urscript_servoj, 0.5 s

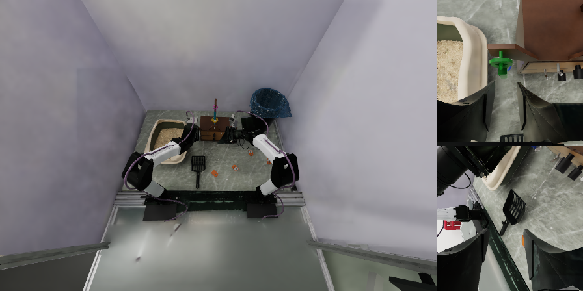R joints 19 89 65 -20 -49 19, 306 -59 199, 20 86 -46, 46 -50 -73, 55. L joints -33 89 56 0 -25 -15, 395 125 152, 86 -6 -50, -6 -100 1, 33. Camera -164 2 957, 50 -5 -86, -2 -100 4
servoj([0.3271, 1.5592, 1.1412, -0.3523, -0.8566, 0.3395]) # right
rq_move(93) # right
servoj([-0.5728, 1.5603, 0.9831, -0.0034, -0.4352, -0.2608]) # left
rq_move(159) # left

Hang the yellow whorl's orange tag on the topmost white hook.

servoj([0.6016, 1.5296, 1.0902, -0.7172, -0.3817, 1.0341]) # right
rq_move(44) # right
servoj([-0.5937, 1.5192, 0.9442, -0.0437, -0.4651, -0.2931]) # left
